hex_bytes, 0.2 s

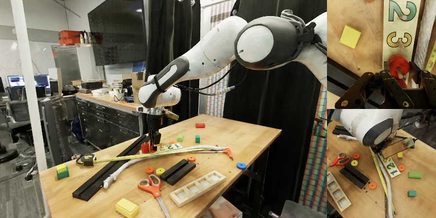R -64 370 746, -8 100 -3, 34 0 -94, 36. Camera 406, -1 24 97, 100 4 0

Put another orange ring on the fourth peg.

8028097EF7FC8077FE604
